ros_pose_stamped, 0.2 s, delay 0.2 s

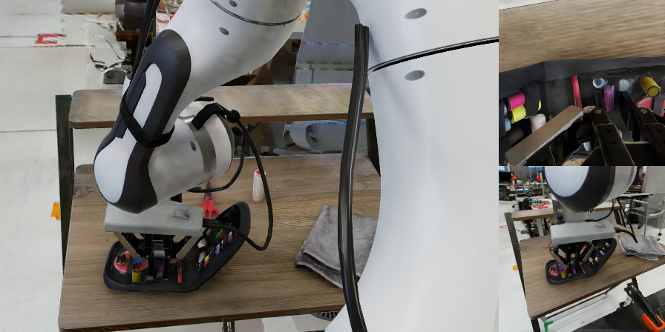R 502 247 20, 0 -1 -100, 9 100 -1, 21. Camera -254 204 704, 83 -10 -54, -9 -99 5
pose: {position: {x: 0.5022, y: 0.2466, z: 0.0204}, orientation: {x: 0.046, y: 0.999, z: -0.003, w: 0.001}}
gripper: {position: 0.0213}

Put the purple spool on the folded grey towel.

pose: {position: {x: 0.5012, y: 0.2456, z: 0.0164}, orientation: {x: 0.038, y: 0.999, z: -0.002, w: 0.001}}
gripper: {position: 0.0216}
